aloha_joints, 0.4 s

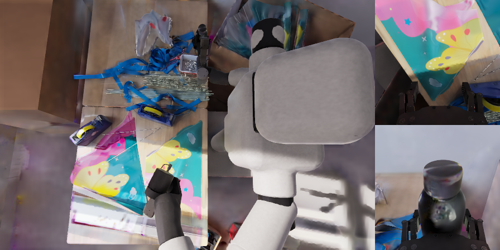R joints -20 2 14 -75 18 -31 -66, 158 -578 132, 1 -99 -15, -100 -2 1, 67. L joints -124 39 144 -122 142 -32 42, 305 187 288, 0 0 -100, 91 -42 0, 72. Camera 226 105 1126, 0 -17 -99, -100 -2 0
[-2.167, 0.674, 2.520, -2.127, 2.474, -0.560, 0.736, 0.99, -0.352, 0.039, 0.252, -1.309, 0.314, -0.540, -1.154, 0.93]

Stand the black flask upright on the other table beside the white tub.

[-2.167, 0.674, 2.520, -2.127, 2.474, -0.560, 0.736, 1.00, -0.338, 0.044, 0.250, -1.284, 0.311, -0.558, -1.149, 0.36]
